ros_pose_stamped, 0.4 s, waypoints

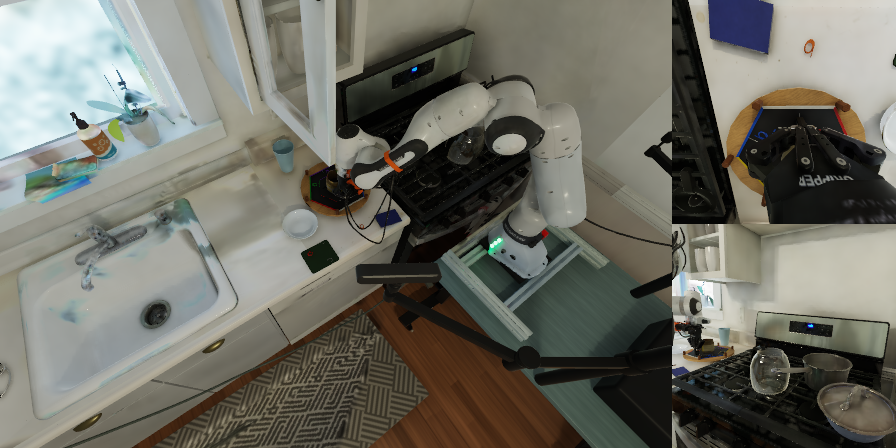R 424 -476 42, -2 1 -100, 100 1 -2, 1. Camera 867 132 1056, -28 -44 -85, -84 54 0
pose: {position: {x: 0.4238, y: -0.4762, z: 0.0421}, orientation: {x: -0.704, y: -0.710, z: 0.002, w: 0.013}}
gripper: {position: 0.0010}

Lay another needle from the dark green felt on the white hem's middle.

pose: {position: {x: 0.4277, y: -0.4747, z: 0.0503}, orientation: {x: -0.704, y: -0.710, z: -0.001, w: 0.003}}
gripper: {position: 0.0000}
